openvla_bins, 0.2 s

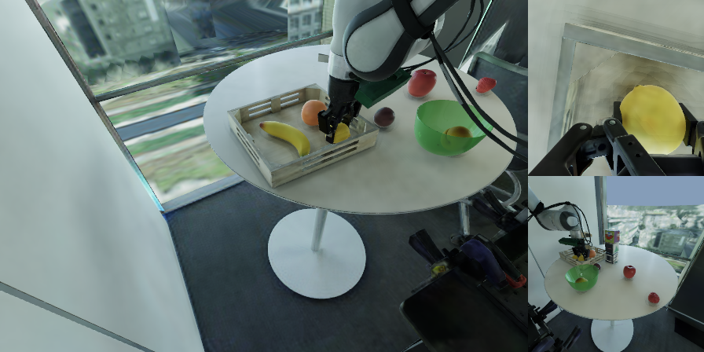R 191 -108 662, 8 68 73, -78 50 -38, 52. Camera 449, -7 -68 -73

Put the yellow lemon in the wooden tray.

128 128 127 128 128 128 52
